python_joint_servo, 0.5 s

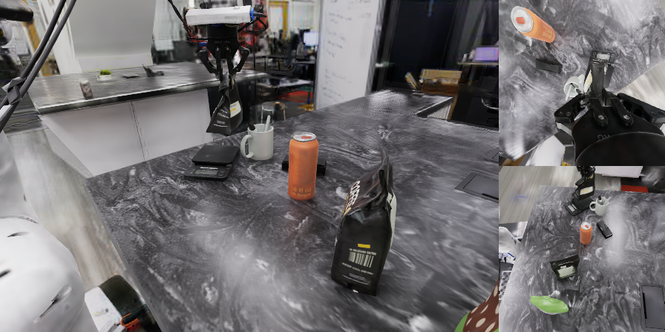R joints 2 -1 16 -97 1 100 -21, 541 180 248, 4 2 -100, -61 79 -1, 19. Camera 21 -360 377, 66 60 -45, 66 -75 -3
arm.servo_j([0.039, -0.018, 0.274, -1.695, 0.013, 1.737, -0.360])
arm.gripper.move(0.019)

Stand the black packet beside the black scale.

arm.servo_j([-0.015, -0.191, 0.180, -1.992, 0.062, 1.865, -0.517])
arm.gripper.move(0.000)
